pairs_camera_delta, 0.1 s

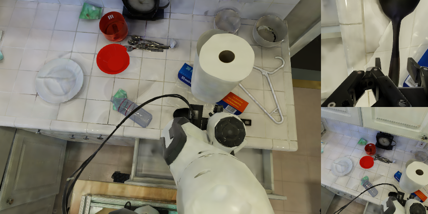R 209 63 794, 15 3 99, 10 -99 1, 46. Camera 860, 0 -26 -97

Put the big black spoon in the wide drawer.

position x=+2 y=-2 z=+4 rotation rx=-0.1 ry=-0.3 rz=+0.2 grip=+1
